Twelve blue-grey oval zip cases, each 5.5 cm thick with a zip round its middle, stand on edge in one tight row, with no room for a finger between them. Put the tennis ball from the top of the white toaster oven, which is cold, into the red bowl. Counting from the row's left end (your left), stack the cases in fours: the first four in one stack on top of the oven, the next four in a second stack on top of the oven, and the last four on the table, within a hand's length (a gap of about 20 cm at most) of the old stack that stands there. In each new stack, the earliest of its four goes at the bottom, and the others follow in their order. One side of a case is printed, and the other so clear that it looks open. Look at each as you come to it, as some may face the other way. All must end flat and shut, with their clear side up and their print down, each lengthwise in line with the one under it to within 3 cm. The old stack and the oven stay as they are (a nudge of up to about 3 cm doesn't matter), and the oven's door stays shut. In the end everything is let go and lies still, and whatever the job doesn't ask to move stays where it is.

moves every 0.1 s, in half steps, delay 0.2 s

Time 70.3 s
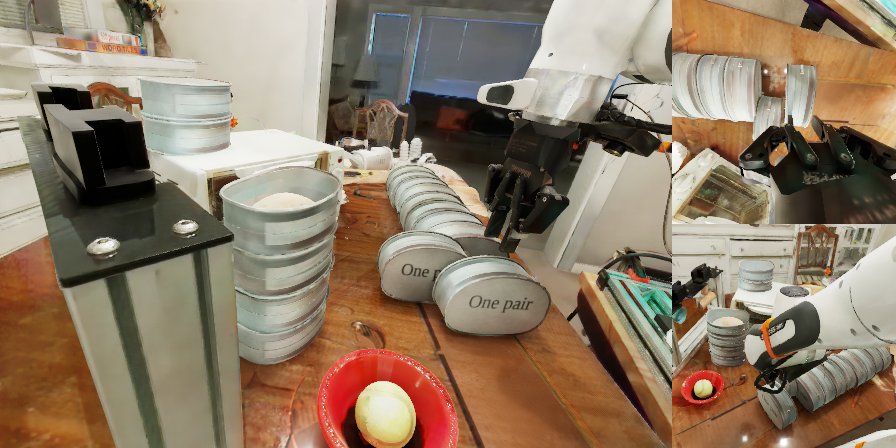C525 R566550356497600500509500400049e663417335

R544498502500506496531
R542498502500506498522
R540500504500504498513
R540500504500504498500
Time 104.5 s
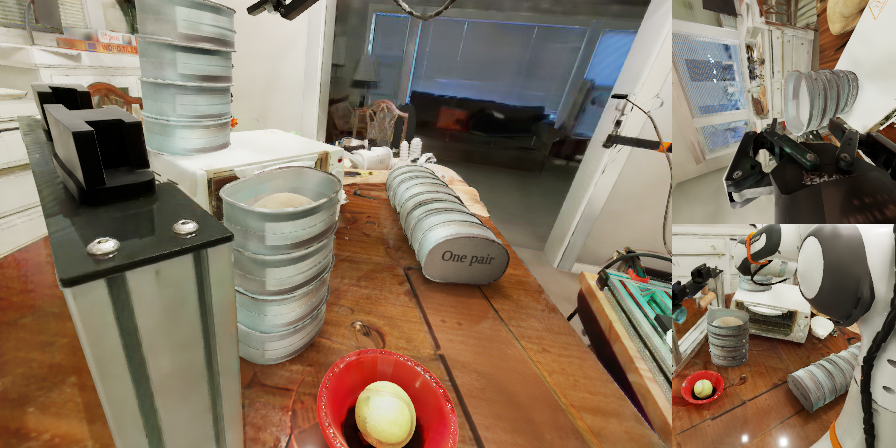C525 R460475393415546525544589487088e617426348

R496494502
R496496502
R496498502
hold
hold
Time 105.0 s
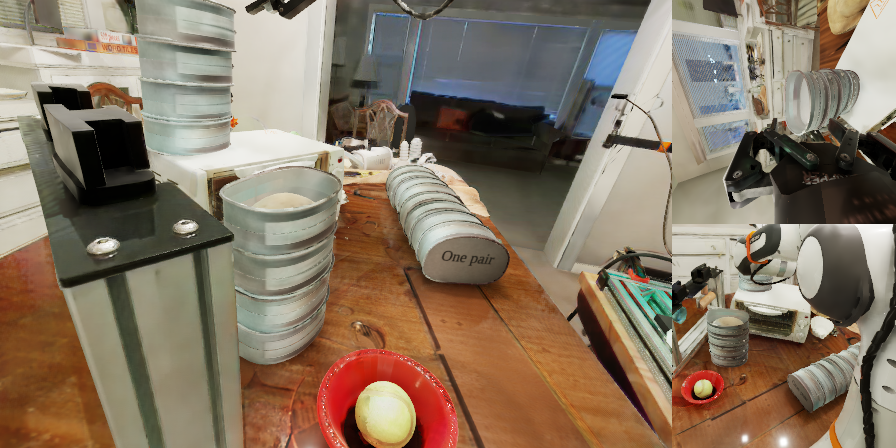C525 R459474393414545525543589487088e617426348

hold
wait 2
R510506504498502498500e504496496
R532528511490506492500e516492495
R565564523481514481500e534482491
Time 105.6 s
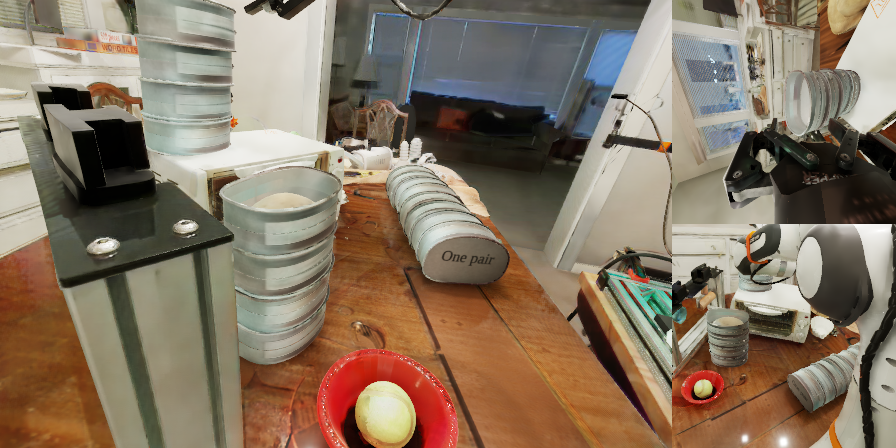C525 R459474394414545525543589486088e617426349

R613606535467524467500e559472488
R670644541454536456500e585462481
R728666543444550448500e613452473
R695620526458540458500e601458472
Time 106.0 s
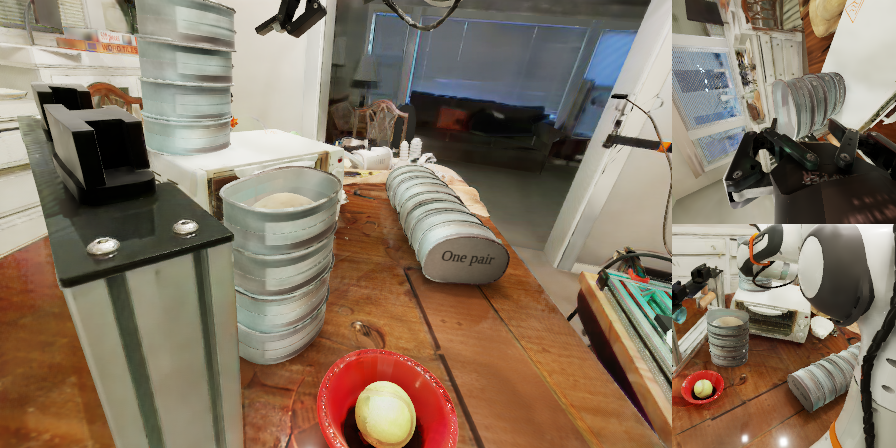C525 R466486399422557525549582470088e619425348

R732628514454548456500e614458463
R772646499448558450500e626460455
R727616491460548460500e606468460
R765628485458556456500e616472453
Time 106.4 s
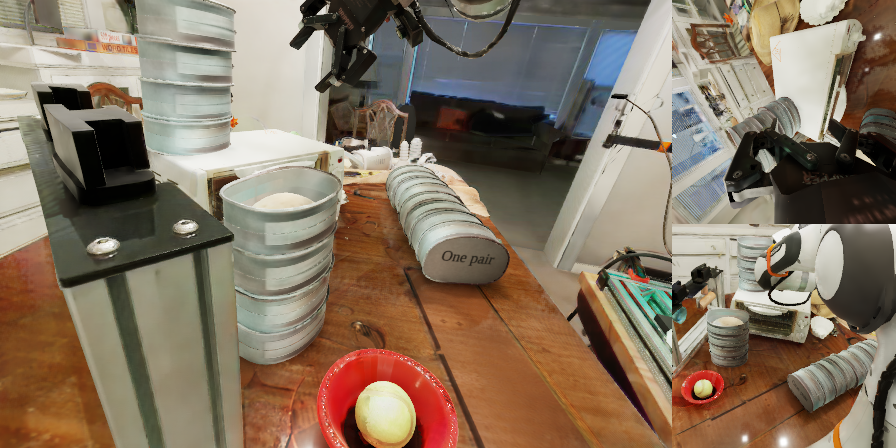C525 R493508404442578524554558439088e629421346

R695582480471542469500e590480462
R742604466464554460500e602482452
R780616451460566452500e612486445
R734590458470552461500e596490452
